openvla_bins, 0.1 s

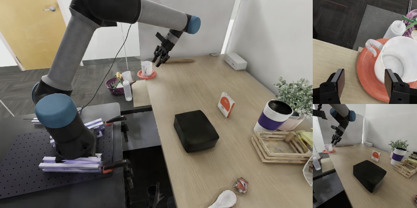R -2 -267 994, -54 72 43, -43 -68 60, 48. Camera 577, 0 -75 -67

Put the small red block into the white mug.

143 137 120 129 135 129 145
